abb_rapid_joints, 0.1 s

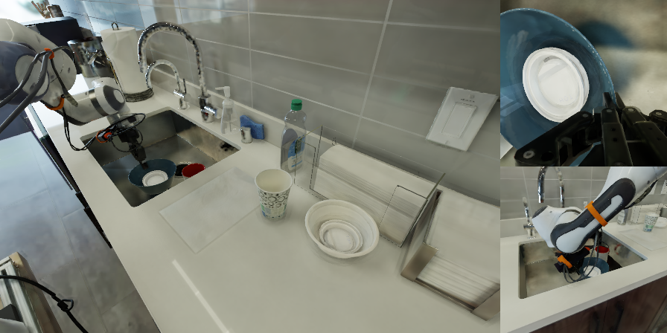R joints 37 61 7 -72 -24 112 60, 527 388 -93, -5 -41 -91, 6 91 -41, 4. Camera 237 -467 497, 58 54 -62, 66 -75 -4
MoveAbsJ [36.6,60.7,7.2,-72.3,-24.2,112.0,59.6], vmax, fine, tool0;
g_MoveTo 3.6;

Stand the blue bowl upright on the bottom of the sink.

MoveAbsJ [37.2,64.3,6.6,-68.6,-24.3,112.9,61.4], vmax, fine, tool0;
g_MoveTo 0.0;
